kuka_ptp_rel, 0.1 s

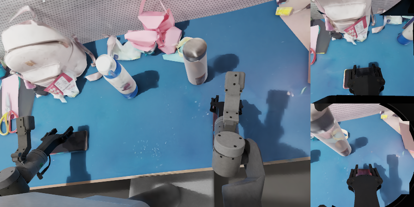R joints -29 18 -4 -122 32 44 -25, 369 -259 66, 71 -6 -70, -8 -100 0, 44. L joints 58 13 -12 -133 -25 31 10, 247 320 60, 70 11 -71, 16 -99 0, 63. Camera 155 -206 700, 29 25 -92, 8 -97 -24

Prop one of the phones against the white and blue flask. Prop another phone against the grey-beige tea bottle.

R: PTP_REL {A1 0.06, A2 -0.13, A3 -0.23, A4 0.25, A5 -0.22, A6 -0.40, A7 -0.13}
R: GRIP(37.1)
L: PTP_REL {A1 -0.32, A2 0.00, A3 0.16, A4 0.20, A5 0.07, A6 0.06, A7 0.04}
L: GRIP(61.9)
